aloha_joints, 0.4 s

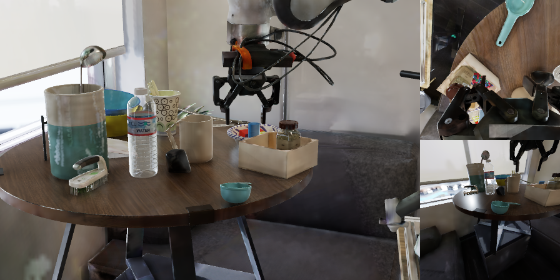R joints -8 -18 26 -127 1 112 90, 451 141 128, 4 -9 -99, 95 31 1, 74. Camera 215 1449 461, 23 -94 -27, -97 -23 -1
[-0.134, -0.308, 0.450, -2.219, 0.013, 1.950, 1.568, 0.83]

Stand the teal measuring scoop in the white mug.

[-0.098, -0.046, 0.702, -2.018, -0.129, 1.889, 2.200, 0.98]
